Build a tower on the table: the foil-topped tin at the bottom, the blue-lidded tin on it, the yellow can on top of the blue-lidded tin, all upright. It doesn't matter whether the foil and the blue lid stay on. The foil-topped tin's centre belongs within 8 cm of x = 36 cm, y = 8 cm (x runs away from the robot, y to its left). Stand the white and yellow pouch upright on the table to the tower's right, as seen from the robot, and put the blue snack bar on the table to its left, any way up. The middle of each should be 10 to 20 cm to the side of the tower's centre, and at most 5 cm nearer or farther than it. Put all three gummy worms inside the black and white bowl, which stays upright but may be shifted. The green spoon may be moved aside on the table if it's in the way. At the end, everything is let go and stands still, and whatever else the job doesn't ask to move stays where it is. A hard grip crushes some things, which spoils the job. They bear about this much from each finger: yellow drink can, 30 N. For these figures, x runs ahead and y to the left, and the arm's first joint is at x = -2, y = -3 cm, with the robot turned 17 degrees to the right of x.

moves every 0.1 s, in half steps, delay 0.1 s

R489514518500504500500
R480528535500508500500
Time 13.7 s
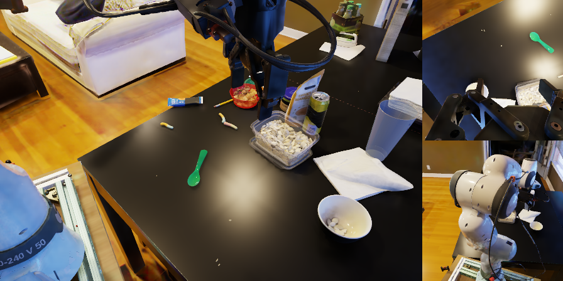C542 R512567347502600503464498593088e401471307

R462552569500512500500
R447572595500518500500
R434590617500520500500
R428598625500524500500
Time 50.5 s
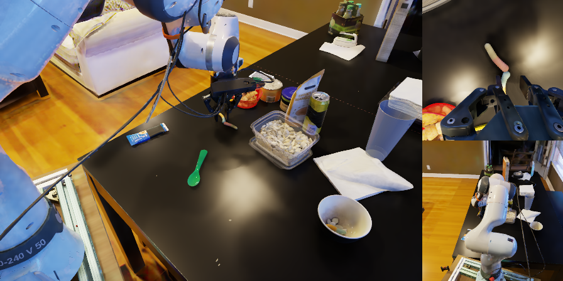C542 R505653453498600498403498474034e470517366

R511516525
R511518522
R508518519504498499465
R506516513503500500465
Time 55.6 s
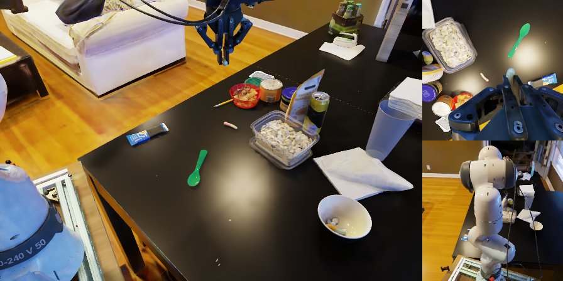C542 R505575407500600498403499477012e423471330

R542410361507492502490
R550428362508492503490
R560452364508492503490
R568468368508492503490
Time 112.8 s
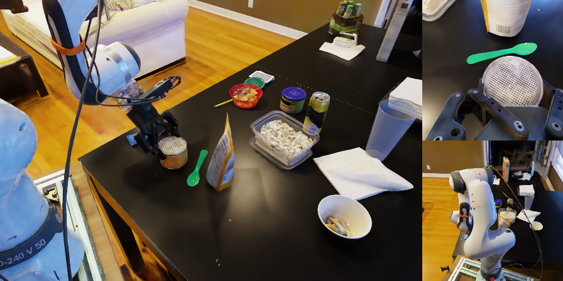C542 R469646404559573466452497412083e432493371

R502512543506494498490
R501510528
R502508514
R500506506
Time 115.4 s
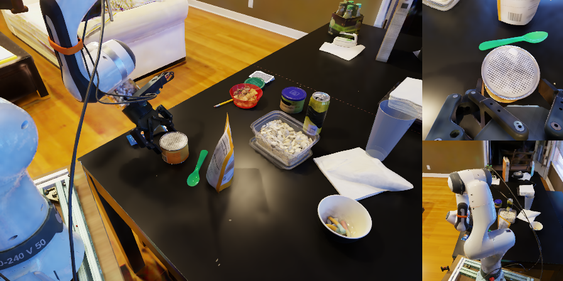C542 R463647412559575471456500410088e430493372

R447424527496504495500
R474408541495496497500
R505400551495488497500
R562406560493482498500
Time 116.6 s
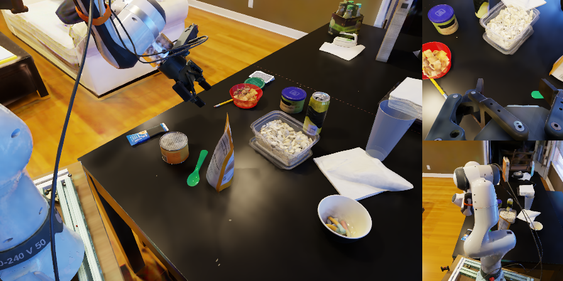C542 R497620437568573490482503402088e436488363

R654524600493462501500
R658534601494462500500
R658540604493464498500
R659548606495466497500
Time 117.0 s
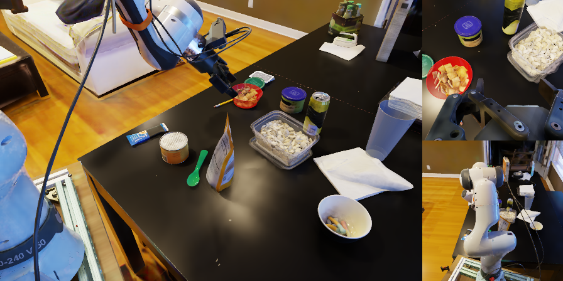C542 R520620448569573502500502400088e445494366

R659552608496466498500
R647558603496468498500
R637560595497468497500
R612562581497476497500
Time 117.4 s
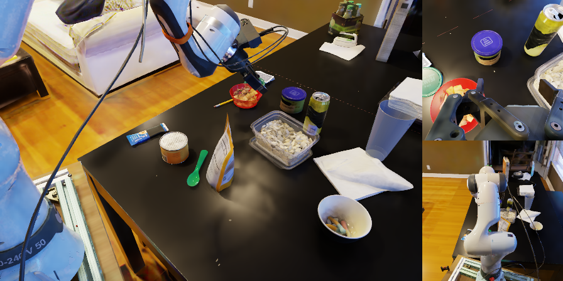C542 R542624459568573511515501401088e456507371

R590562568497482497500
R571562558497488497500
R558562553499492498500
R548558546
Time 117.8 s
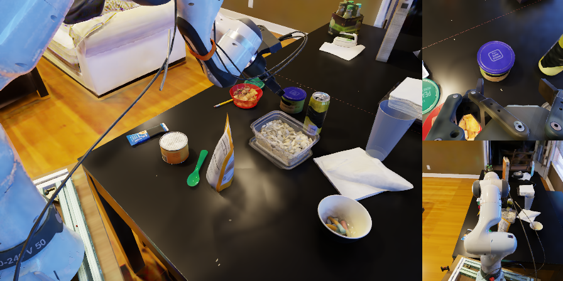C542 R555631465568572516523500403088e464519373

R542554540
R527542532
R518530527
R508522522
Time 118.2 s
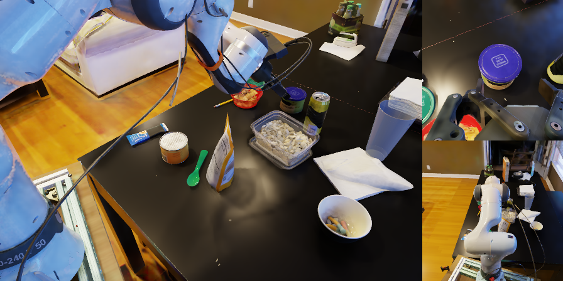C542 R561636468569571516524499403088e467528375

R501516520
R499516517
R497516515
R499516511
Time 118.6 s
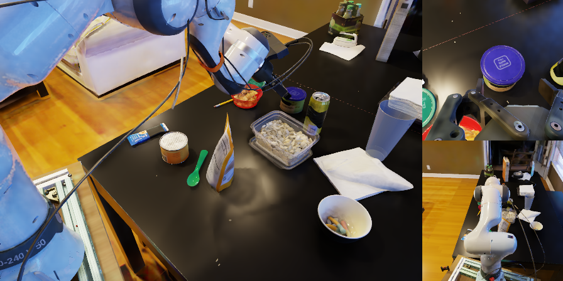C542 R561636469568571517524500403088e467530375

R501514507
R503508503
hold
hold
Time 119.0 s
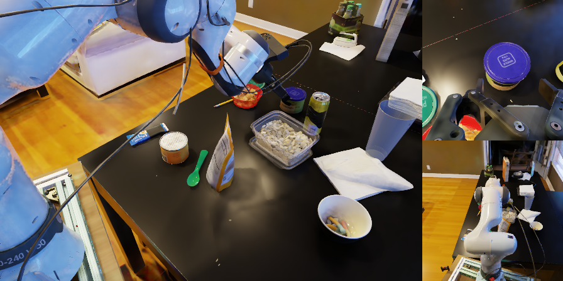C542 R561639471567572517525500403088e468532376

R500496497
R499496496
R499498496
R499498496
R499498496
R499498496
R499498496
R497498497
R497498497
R496498498
R496498498
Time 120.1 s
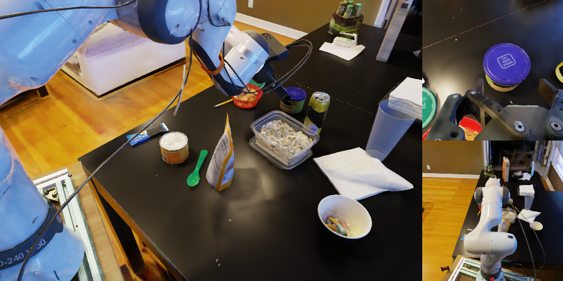C542 R562639470568572517525500403088e468533376

R496498498
R497498497
R497498497
R502506499
R506516500
R510524502
R512532505
R518540508
R525542513
R533540517
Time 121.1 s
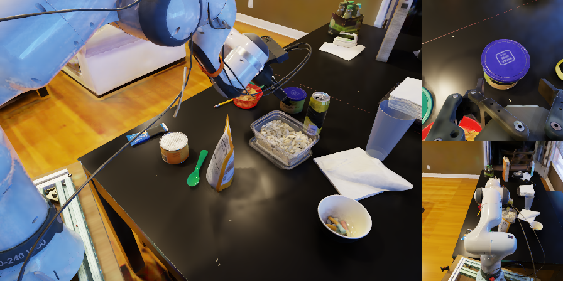C542 R562642470567572516524499403088e468534376

R537538518
R538534520
R535530520
R534528521
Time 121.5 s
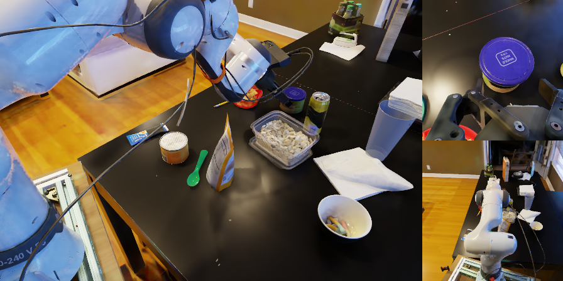C542 R564645470567572515524498403088e469540376

R534526521
R534524521
R534522518
R534522518
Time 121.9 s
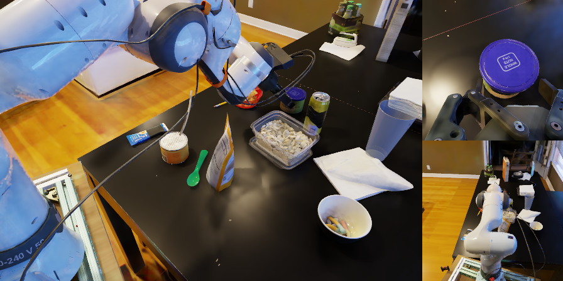C542 R567647471567572515524498403088e470545376

R536522517
R536522517
R536522517
R529518515
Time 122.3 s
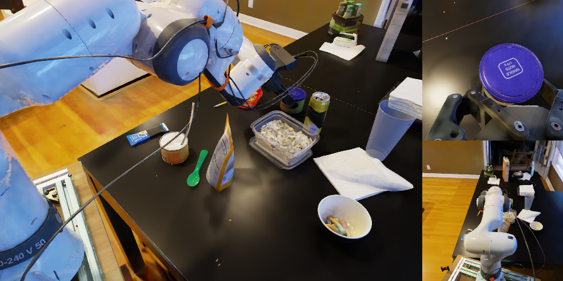C542 R570649472567573515524498403088e471550375

R522516513
R516512510
R512510508
R511508506
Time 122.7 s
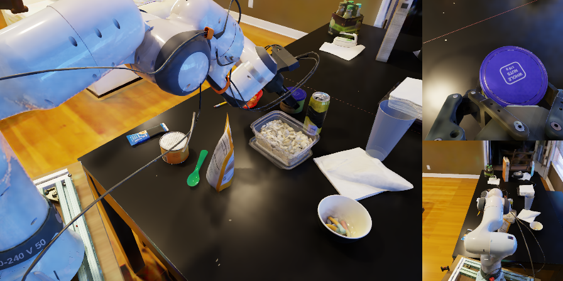C542 R572650473567572516524498403088e472555375

R511508506
R511508506
R511502506
R508496506
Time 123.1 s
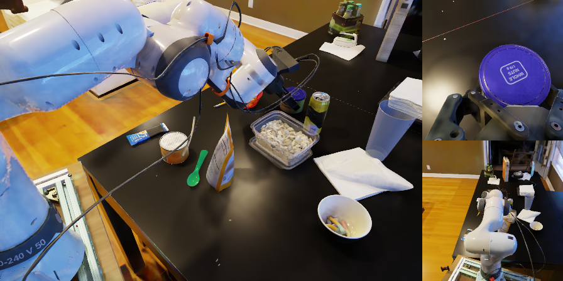C542 R573652473567572516524499403088e472557375

R505494506
R501494504
R497496503
hold
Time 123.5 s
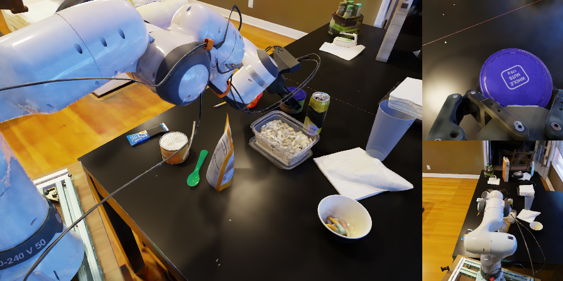C542 R574651474568572517524499403088e471559375

hold
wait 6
R499500498500500500460
R499498498500500500460
R500498500500500500460
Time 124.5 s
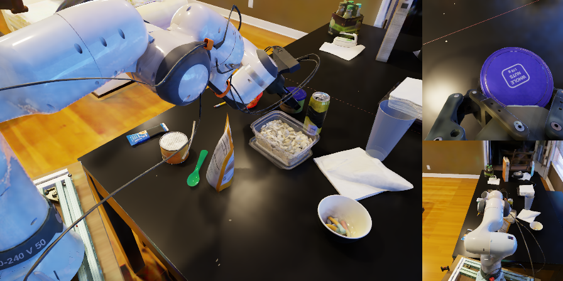C542 R574651474568572517525499403084e471559375

R502498499500500500460
R502498499500500500460
R502498499500500500460
R502498499
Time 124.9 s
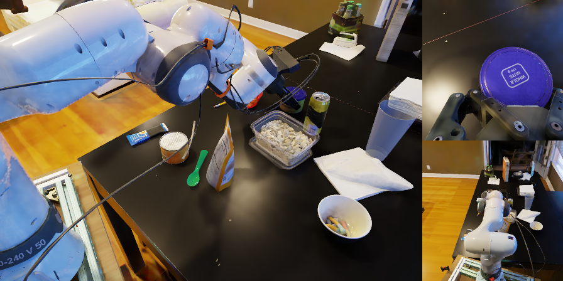C542 R573651474567572517525499403083e471558375

R502498499
R502498499
R502498499
R502498499
R502498499
R502498499
R502498499
hold
R500474500
R500448500
R500422500
R502402499
R491398492
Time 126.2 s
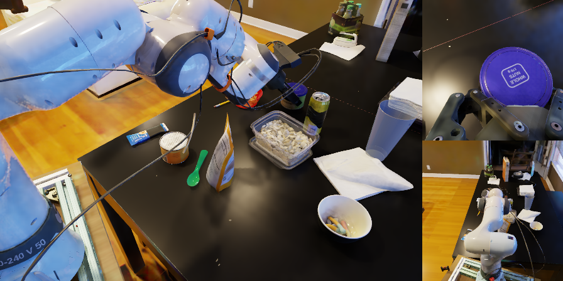C542 R574643475568571517525500403083e472551375

R478400487
R444414469498508501490
R414426455500514503490
R374442437498518501490
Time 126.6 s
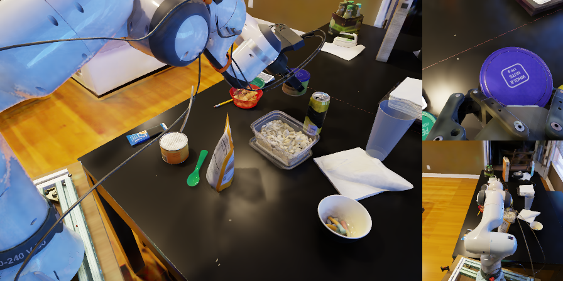C542 R572631474568572517524500403083e471537374

R346448422497522500490
R328450410496524498490
R323446402496526495490
R325446397496526495490
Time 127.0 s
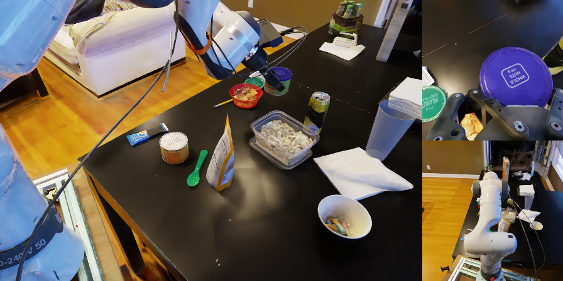C542 R552627466567574511515501401083e462517373

R328446398498526494490
R335450397498524491490
R340454397499524490490
R346462398499522490490
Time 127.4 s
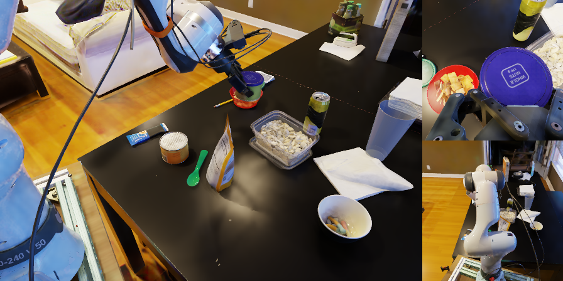C542 R526623451566575501502499400083e449499369

R351466401499522490490
R356472403501520492490
R357476404502522490490
R360480404502522490490
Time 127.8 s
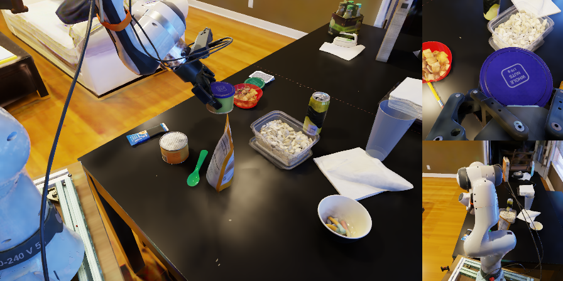C542 R502623433566574491490498401083e438488363

R361480409502522490490
R369480418503520492490
R378480426505518490490
R410498451505514490490
